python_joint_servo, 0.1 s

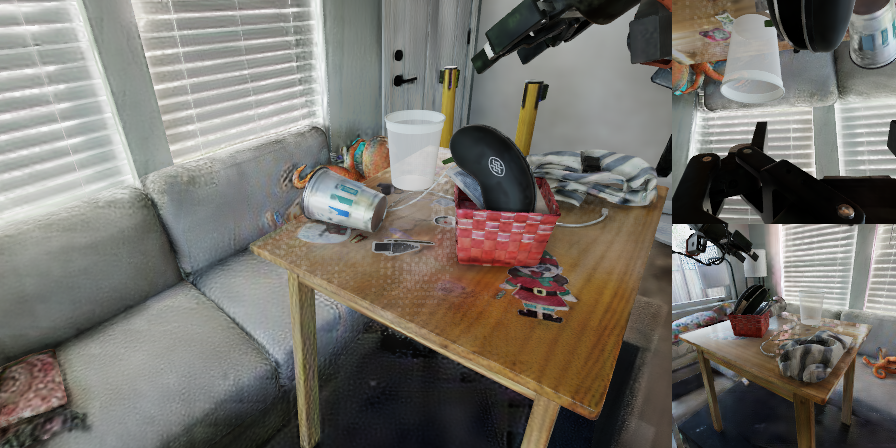R joints 3 -52 13 -159 -13 158 30, 446 106 260, 78 -4 -62, 6 100 0, 88. Camera 144 601 337, 71 -52 -48, -62 -79 -6
arm.servo_j([0.050, -0.910, 0.232, -2.777, -0.229, 2.754, 0.521])
arm.gripper.move(0.088)

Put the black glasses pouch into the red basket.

arm.servo_j([0.048, -0.904, 0.233, -2.775, -0.229, 2.757, 0.523])
